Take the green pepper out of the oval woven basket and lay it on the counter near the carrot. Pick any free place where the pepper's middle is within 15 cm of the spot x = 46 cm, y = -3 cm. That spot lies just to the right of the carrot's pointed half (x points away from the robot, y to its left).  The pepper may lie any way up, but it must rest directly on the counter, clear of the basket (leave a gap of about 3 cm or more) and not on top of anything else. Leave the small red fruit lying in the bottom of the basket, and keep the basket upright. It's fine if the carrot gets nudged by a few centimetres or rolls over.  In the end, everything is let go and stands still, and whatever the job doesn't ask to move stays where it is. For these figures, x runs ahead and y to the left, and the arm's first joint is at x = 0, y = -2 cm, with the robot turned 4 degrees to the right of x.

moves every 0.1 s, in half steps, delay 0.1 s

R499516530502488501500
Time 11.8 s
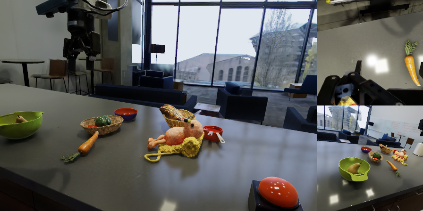C516 R442521398501597478419514557088e386457309

R497534559503474502500
R493560606506454505500
R490580639507440508500
R488594661507432511500
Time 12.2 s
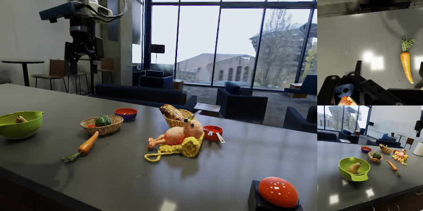C516 R442526407504598481412512546088e389456313

R488598671507428511500
R490596675507428513500
R493590677507428513500
R493590677507428513500
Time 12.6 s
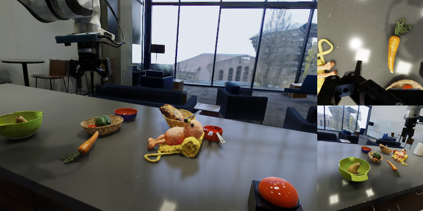C516 R440541429506599486401508512088e397454327

R493592680510426513500
R492598679510426513500
R491602676510426513500
R491600661509432512500
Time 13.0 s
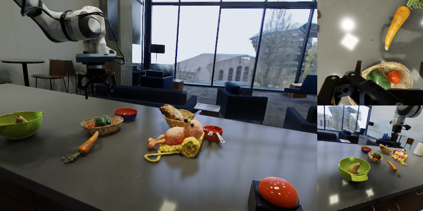C516 R439556453505600493403504476088e404456346

R494596647509438512500
R495582623507448511500
R495568603505456509500
R498546577505468507500
